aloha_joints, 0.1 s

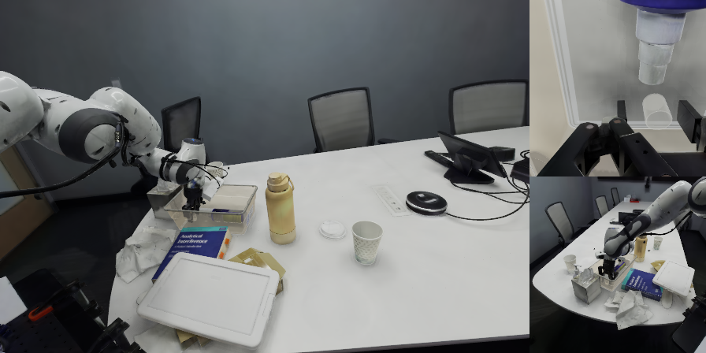R joints 3 73 17 -71 -5 141 -100, 666 236 19, -8 23 -97, -94 -35 0, 52. Camera 141 -562 628, 71 54 -46, 56 -82 -11
[0.045, 1.280, 0.297, -1.244, -0.084, 2.453, -1.739, 0.60]

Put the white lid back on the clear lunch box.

[0.045, 1.268, 0.295, -1.259, -0.084, 2.454, -1.736, 0.60]
